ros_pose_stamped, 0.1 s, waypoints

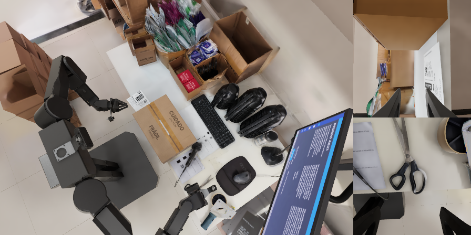R 389 -442 159, 9 -1 -100, -6 -100 0, 69. L 282 234 48, 88 -46 -9, -10 -1 -100, 30. Camera 347 -304 1331, 13 23 -96, 87 -50 0
right_pose: {position: {x: 0.3887, y: -0.4419, z: 0.1591}, orientation: {x: 0.998, y: -0.032, z: 0.045, w: 0.001}}
right_gripper: {position: 0.0693}
left_pose: {position: {x: 0.2821, y: 0.2345, z: 0.0485}, orientation: {x: -0.397, y: 0.620, z: -0.587, w: 0.335}}
left_gripper: {position: 0.0298}

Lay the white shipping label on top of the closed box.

right_pose: {position: {x: 0.3879, y: -0.4417, z: 0.1597}, orientation: {x: 0.998, y: -0.030, z: 0.046, w: 0.001}}
right_gripper: {position: 0.0701}
left_pose: {position: {x: 0.2846, y: 0.2347, z: 0.0499}, orientation: {x: -0.397, y: 0.618, z: -0.589, w: 0.338}}
left_gripper: {position: 0.0300}
